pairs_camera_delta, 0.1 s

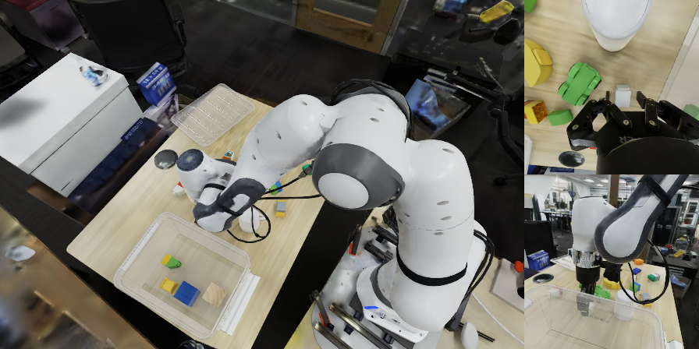R -172 142 974, 1 52 85, -31 81 -49, 63. Camera 939, 0 -51 -86

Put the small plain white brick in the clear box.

position x=-2 y=+0 z=+4 rotation rx=+0.8 ry=-0.7 rz=+0.0 grip=+1
